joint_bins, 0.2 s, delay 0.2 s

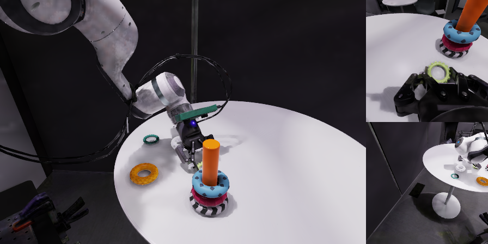R joints 2 49 1 -92 -53 112 -38, 610 -148 14, -18 -75 -63, -97 23 0, 64. Camera 189 -489 481, 60 63 -48, 72 -70 -2

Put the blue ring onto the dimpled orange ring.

130 113 126 111 122 133 143 229
